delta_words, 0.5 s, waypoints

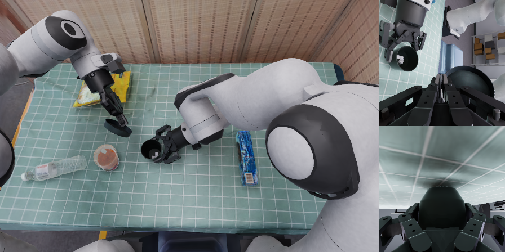R -150 808 237, -83 49 -27, 31 0 -95, 70. L -222 619 282, 44 52 -73, 8 -84 -54, 4. Camera 850, -2 92 39, 100 2 0

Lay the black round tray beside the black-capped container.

R right 3 down 3 near 2 tipaway 0 open 15 L right 1 up 2 away 2 tipaway 1 ccw 1 tipright 2 close 4
